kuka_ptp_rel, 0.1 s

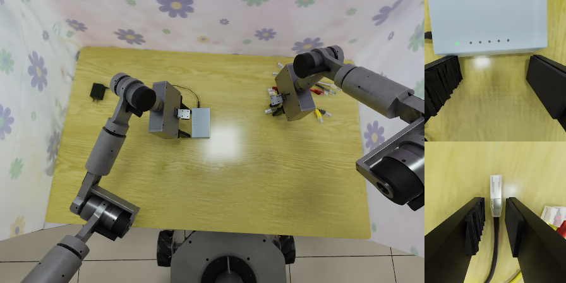R joints 16 99 -93 -28 24 -53 98, 535 -152 17, -3 16 -99, 98 20 0, 23. L joints 17 96 -90 -60 -26 99 58, 488 149 21, -2 -38 -93, -100 6 0, 72. Camera 253 73 794, 22 -1 -98, -2 -100 1

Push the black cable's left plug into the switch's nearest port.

R: PTP_REL {A1 0.08, A2 0.02, A3 -0.01, A4 -0.15, A5 0.05, A6 0.18, A7 0.44}
R: GRIP(0.0)
L: PTP_REL {A1 0.10, A2 -0.50, A3 1.69, A4 0.02, A5 -1.59, A6 -0.73, A7 -1.03}
